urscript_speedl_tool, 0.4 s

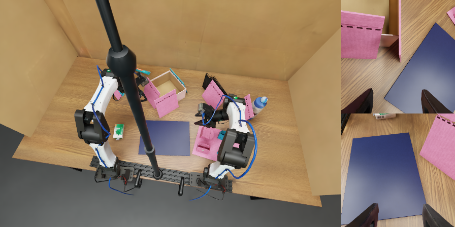R 148 819 394, -80 60 10, 15 3 99, 46. L -140 799 518, 57 81 9, 54 -29 -79, 47. Camera 1003, 1 89 46, 100 -1 0

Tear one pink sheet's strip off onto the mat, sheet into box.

speedl(in_tool([0.031, 0.002, 0.002, 0.01, 0.16, -0.03]), a=5) # right
rq_move(133) # right
speedl(in_tool([0.012, 0.000, 0.030, 0.01, -0.01, 0.00]), a=5) # left
rq_move(132) # left
